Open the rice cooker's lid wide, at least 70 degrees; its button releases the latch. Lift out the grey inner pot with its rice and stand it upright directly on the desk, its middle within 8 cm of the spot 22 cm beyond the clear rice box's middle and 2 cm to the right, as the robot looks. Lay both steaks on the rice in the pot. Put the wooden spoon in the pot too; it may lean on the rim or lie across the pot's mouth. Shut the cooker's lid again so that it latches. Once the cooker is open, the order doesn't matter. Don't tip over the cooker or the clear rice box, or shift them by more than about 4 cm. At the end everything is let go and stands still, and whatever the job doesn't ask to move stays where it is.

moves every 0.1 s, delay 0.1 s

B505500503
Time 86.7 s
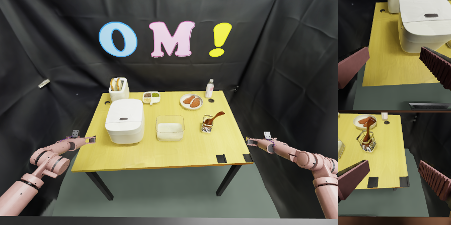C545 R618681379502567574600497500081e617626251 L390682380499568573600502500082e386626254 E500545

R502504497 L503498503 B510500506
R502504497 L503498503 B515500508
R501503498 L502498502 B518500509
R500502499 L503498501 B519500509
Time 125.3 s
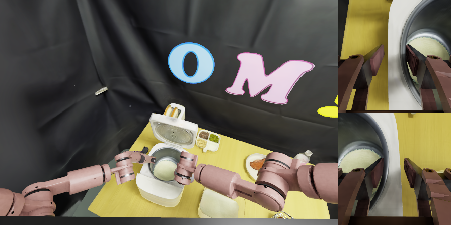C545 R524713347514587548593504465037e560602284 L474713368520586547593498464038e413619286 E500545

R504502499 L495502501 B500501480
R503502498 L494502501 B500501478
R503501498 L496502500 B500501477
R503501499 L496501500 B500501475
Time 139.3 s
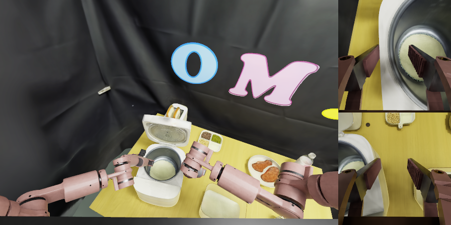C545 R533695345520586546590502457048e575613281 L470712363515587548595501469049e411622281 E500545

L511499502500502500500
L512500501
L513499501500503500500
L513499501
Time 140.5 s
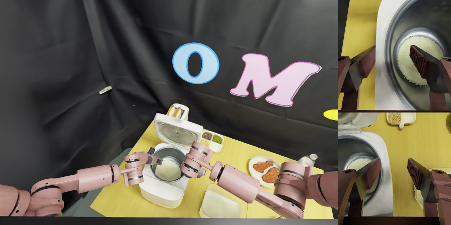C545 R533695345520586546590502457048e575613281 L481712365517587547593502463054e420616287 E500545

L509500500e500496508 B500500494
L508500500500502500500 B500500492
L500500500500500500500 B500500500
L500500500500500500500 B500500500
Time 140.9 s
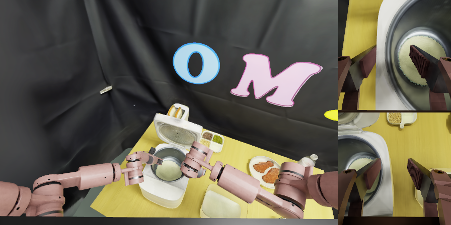C545 R533695345520586546590502457048e575613281 L482712366517587547592503462053e420615289 E500545

L494502498
L496501499
Le499501499
hold
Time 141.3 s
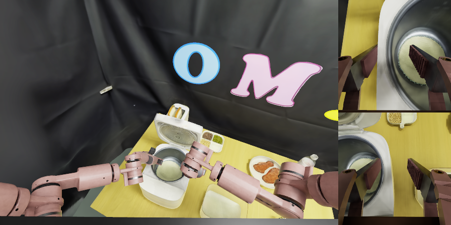C545 R533695345520586546590502457048e575613281 L482712365517587546592502462052e419616289 E500545

hold
hold
R496505501500498500500 L498500500
R493509502500497500500 L497501501
R492510502500497500500 L496501501
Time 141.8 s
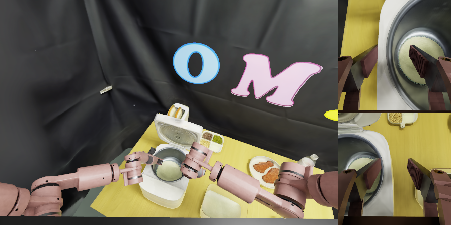C545 R533697345520586546591502458048e575613281 L482712365518587546592501462051e419616289 E500545

R491511502500497500500 L496501501500499500500
R493512502499498499495 L496501501500499499507
R495512502499498499495 L496502501
R498507501 L497502501
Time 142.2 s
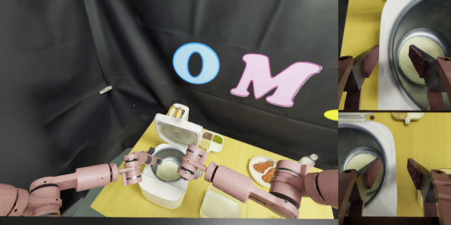C545 R530702346518587546593501462046e571611282 L481712366519587546593500462050e418616288 E500545

R499506500 L498501501
R498509500 L497501501
R498508500 L497502501500499500500
R499507500 L498502500500499500507
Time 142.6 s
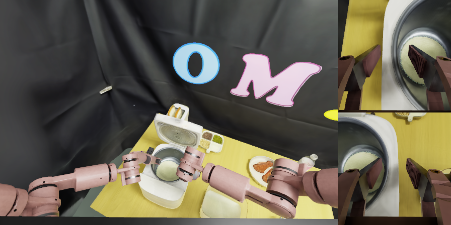C545 R529705346518587546593501463044e569609282 L480712366518587546593500462049e417617289 E500545

R500508500 L498501500
R501508500 L498501501e496499505
R500506500 L498502501e497499505
R500505500500500500495 L498502501500500500507
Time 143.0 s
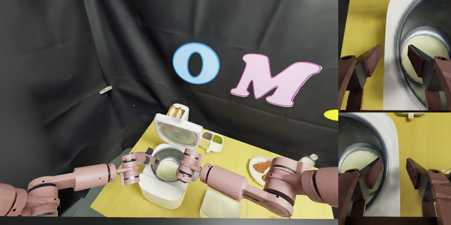C545 R529708346518587546593501463044e567608283 L479713366518587546593500463047e416617289 E500545

R500505500500500500495 L499502500
R500505500
R499504500 L499501500
R499504500 L499502500
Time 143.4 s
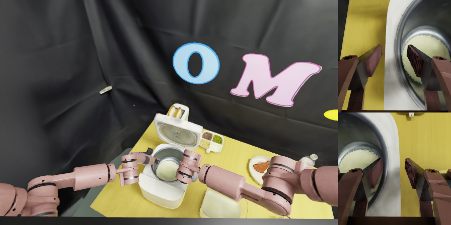C545 R529710346518587546593501463040e565607283 L479713366518587546593500463045e416616289 E500545

R500504500
R500503500
R500502500 L499501501500500500508
R500502500
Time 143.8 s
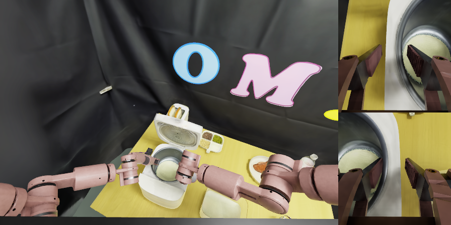C545 R528712346518587546593500463040e563605283 L478714366518587546593500463045e416616290 E500545

R500503500 L500501500
R500503500 L500502500
R500502500 L499502500
R500502500
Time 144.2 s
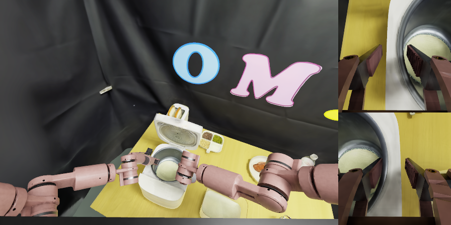C545 R528713346518587546593501463040e562604284 L478714366518587546593500463044e416616290 E500545

R500503500
R500503500 L500502500
R500502500 L500502500
R500502500 L499501500
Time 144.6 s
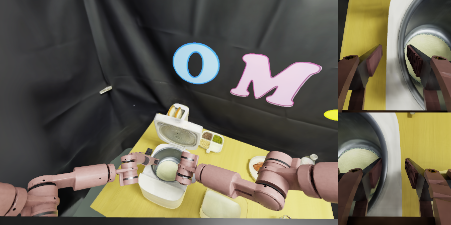C545 R528714346518587547593501463040e560602285 L478715366518587546593500463044e416616290 E500545

R500503500 L500501501
R500502499
R500501499
hold
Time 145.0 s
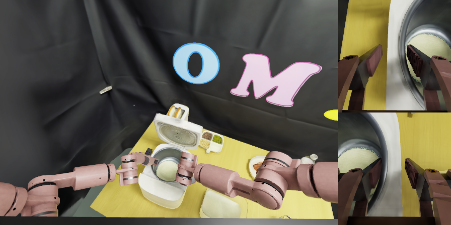C545 R529714347518587547593501463040e559600285 L478715366518587546593500463044e416616290 E500545

hold
hold
hold
R502501499 L495501502500500500507
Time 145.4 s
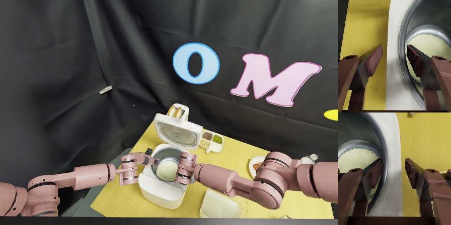C545 R528714347518587547593501463040e558600285 L478715366518587546593500463044e416616290 E500545

R505501498 L490501503
R506500498 L490500504
R507499498e527527493 L490498504e491504500
R506499499e527529492 L491500503e492507499
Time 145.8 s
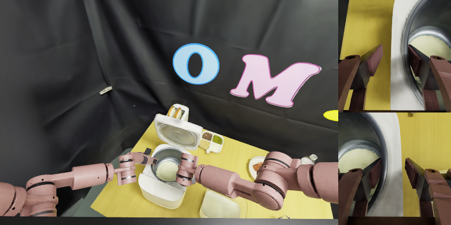C545 R528714346517587547593502463040e560602284 L477715367520587546593498463042e414617290 E500545

R506503498 L492503502
R505502499500499499495 L493502502
R504502500500500499495 L495502502
R504499500500500499495 L495499502
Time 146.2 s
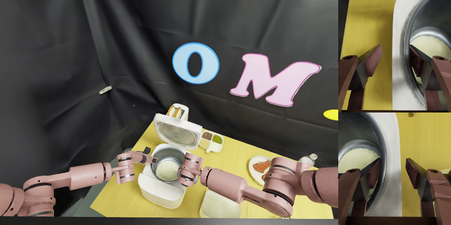C545 R529712345516587547592504462043e567607280 L478713367522586545592498460045e412616291 E500545

R503496500500500499505 L495496501
R504494500 L495494501
R504492500 L495492501
R504491500 L495491501
